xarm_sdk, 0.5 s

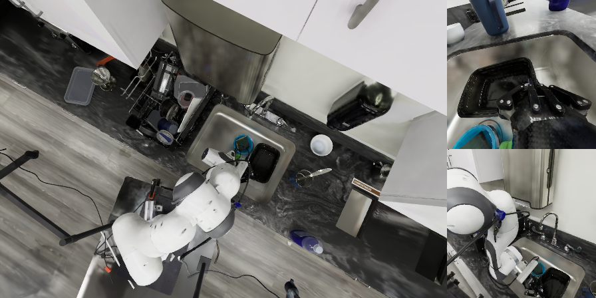R 397 -374 81, -7 -83 -55, -96 21 -19, 11. Camera 304 -224 1346, 16 5 -99, 31 -95 0
arm.set_servo_cartesian([397.2, -373.6, 80.8, -161.0, -54.5, -117.8])
arm.set_gripper_position(105)

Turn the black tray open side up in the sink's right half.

arm.set_servo_cartesian([386.8, -374.3, 40.6, -161.3, -54.3, -117.0])
arm.set_gripper_position(4)
